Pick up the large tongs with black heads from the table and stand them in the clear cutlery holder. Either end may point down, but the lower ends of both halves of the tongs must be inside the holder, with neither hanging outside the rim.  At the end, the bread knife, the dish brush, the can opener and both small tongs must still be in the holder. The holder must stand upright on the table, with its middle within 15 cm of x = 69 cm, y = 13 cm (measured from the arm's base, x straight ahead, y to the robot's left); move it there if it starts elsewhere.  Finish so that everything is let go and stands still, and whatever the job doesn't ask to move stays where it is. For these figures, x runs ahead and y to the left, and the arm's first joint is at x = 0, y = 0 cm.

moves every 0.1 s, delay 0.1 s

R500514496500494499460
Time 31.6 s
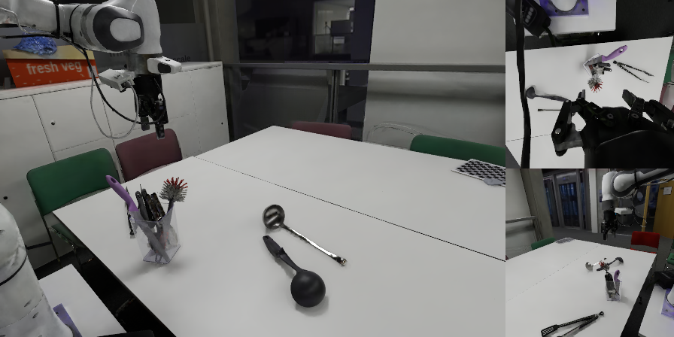C524 R427562450491600502433492573087e367484349

R500529491500487499460
R500529491501487499460
R501536489501484498466
R501538488501482497476
R501531489501485497486
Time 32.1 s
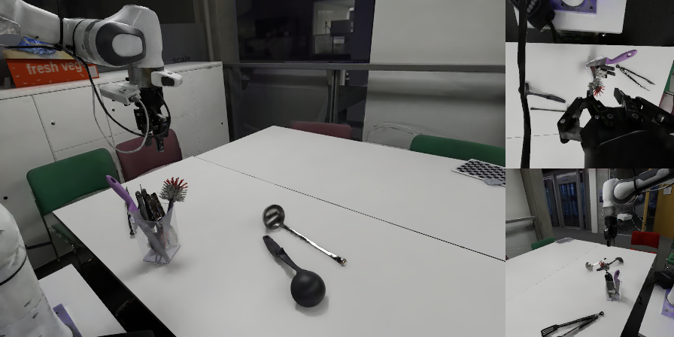C524 R427573447491600501422493563044e367484349

R500534488502484498500
R500536487502482498500
R501529489502484498500
R501531489502484497500
R501530490502484497500
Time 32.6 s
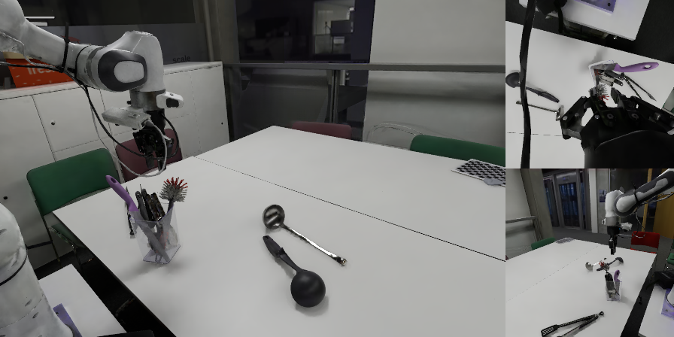C524 R427585444492600500413493548039e367484349

R500529490502484497500
R500521493501489498500
R501518494501490499500
R502515496502491499500
R502515497502491499500
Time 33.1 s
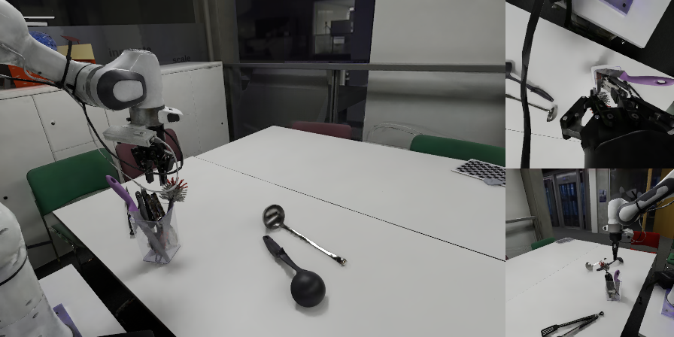C524 R427594440493600500407494535039e368484348

R502514497501492498500
R501513498501493498500
R502512499501493499500
R502511499501494499500
R502511498501494499500
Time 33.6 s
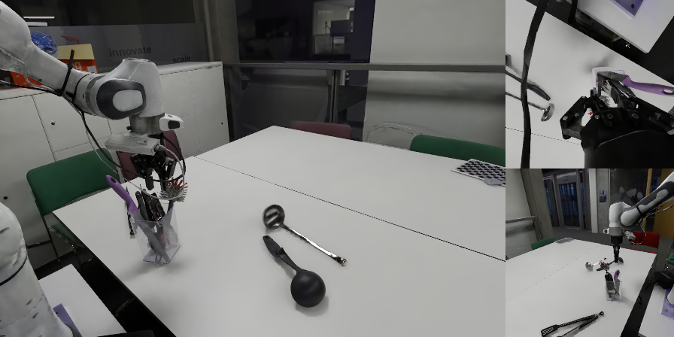C524 R426599439494600501404494527039e368484348

R502509499501495499500
R502506500501496499500
R502503501501497499500
R502501502
R502501502
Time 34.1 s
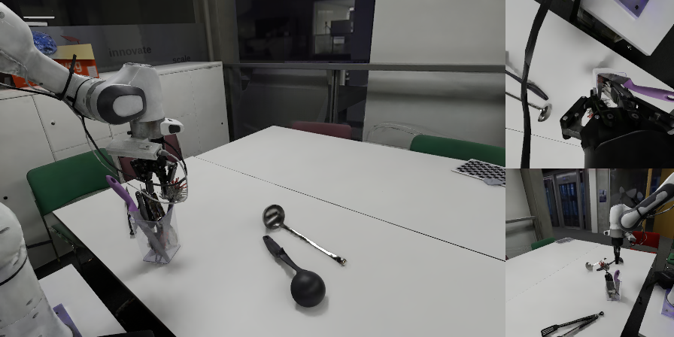C524 R426601438494600501403494524039e369484349

R502501502
R502501501
hold
hold
hold
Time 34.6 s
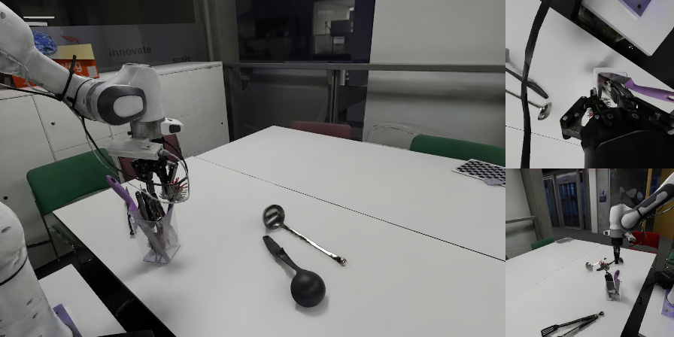C524 R427601438495600502403495523039e370484349

hold
R500515501
R500530501
R499539501
R499546501
R499549501
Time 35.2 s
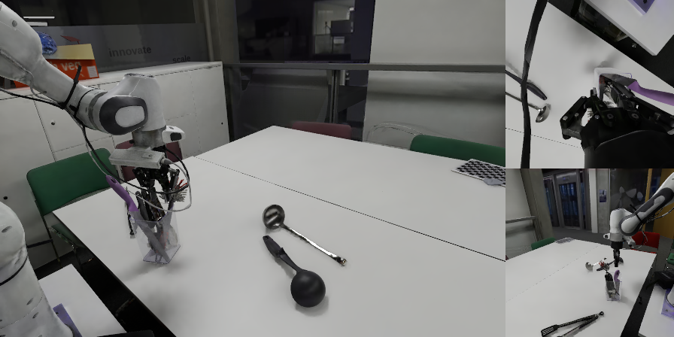C524 R427610438496600502403495522039e372484353

R499536502
R499535502
R499532503
R499528503
R498523502
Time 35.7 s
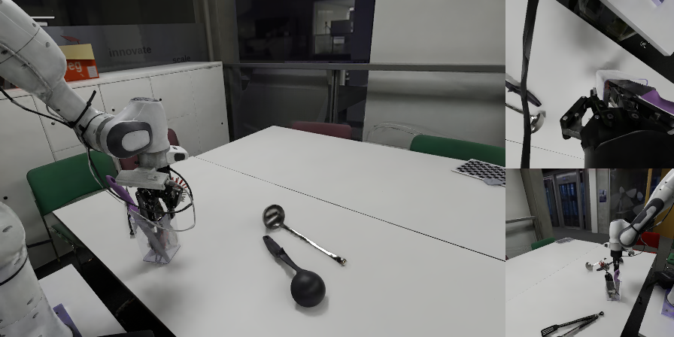C524 R427622438496600501402496522039e378484361

R498517502
R498510503
R498504503
R498501503501501501460
R498499503501501501460
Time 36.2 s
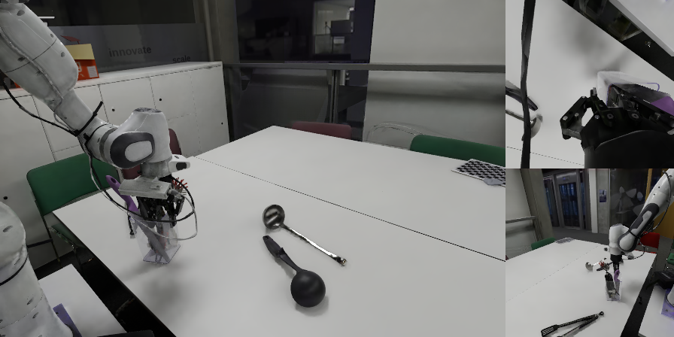C524 R428628438496600500402496521036e381485366

R498499503501501501463
R498499502501501501473
R498499502501501501483
R498499502501501501493
R499499501
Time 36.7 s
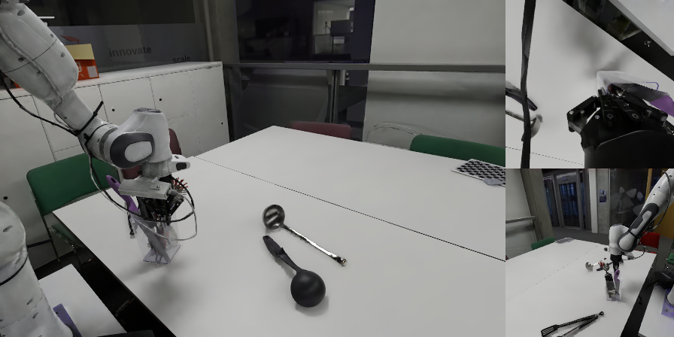C524 R427628439496600501403495522004e381485366

hold
hold
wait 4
R500491501
R500484501
R500476501
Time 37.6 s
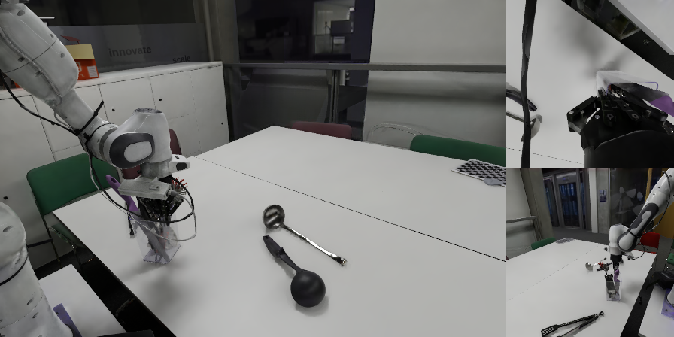C524 R427628439495600502403495522004e381485366

R500470500
R501472499
R502475499
R503481499
R503485498
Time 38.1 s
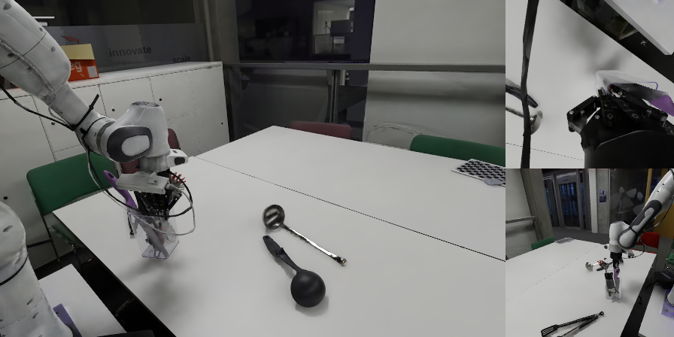C524 R426623439495600502403495522004e379484363

R503488498
R503488498
R503489499
R504491499
R503495499
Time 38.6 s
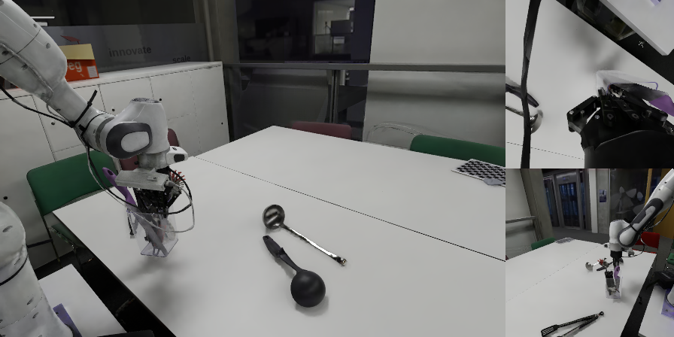C524 R426621439494600502403494522004e378484361

R502499499
hold
R501502500
R500502500
R500502500
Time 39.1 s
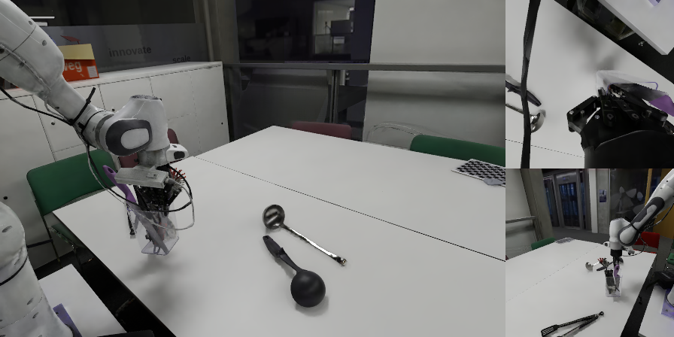C524 R427620439495600502403495523004e378484361

R500502500
R508502509
R516502518
R526502528
R534502536
R536503538
R538505539
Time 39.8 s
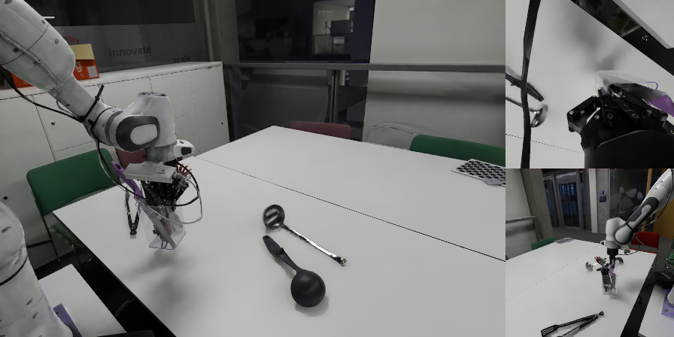C524 R434619446496600502403496523004e382485366

R539506540
R538506540
R539505541
R539505541
R538505541
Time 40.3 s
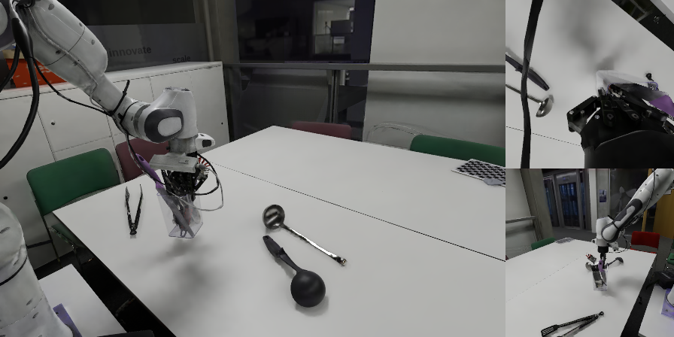C524 R445619458496600502403496524004e390488377

R537508539
R533510535
R529512531
R524512526
R518510520
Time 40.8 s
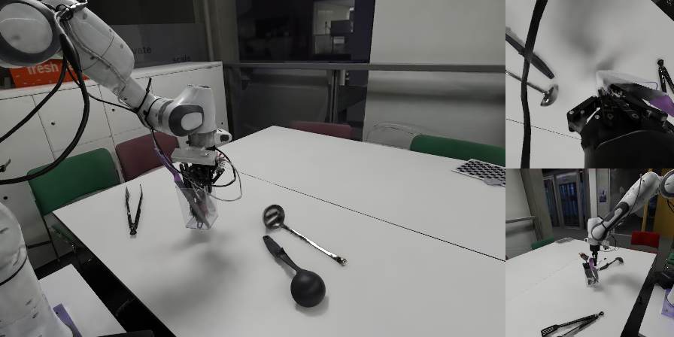C524 R457620470496600502403495525004e397494387

R512512514
R507514509
R504515505
R503515504
R503514504
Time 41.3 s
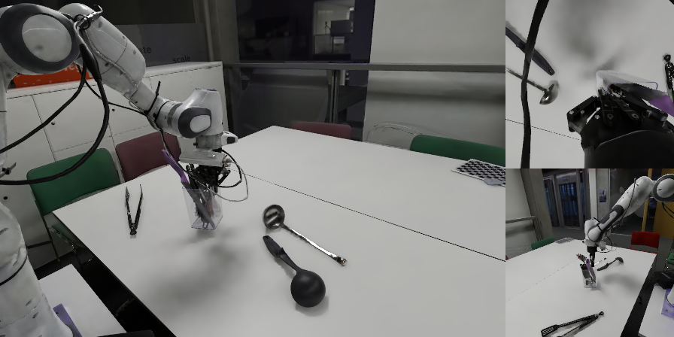C524 R460623473495600501403495525004e401497391

R504514505
R505514506
R505511506
R505509506
R504506506
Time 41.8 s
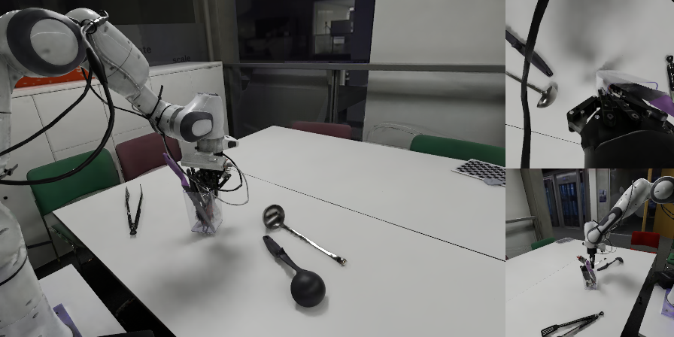C524 R460627473494600500403494525004e402498393

R504505506
R504504506
R503504505
R501504503
R500503502
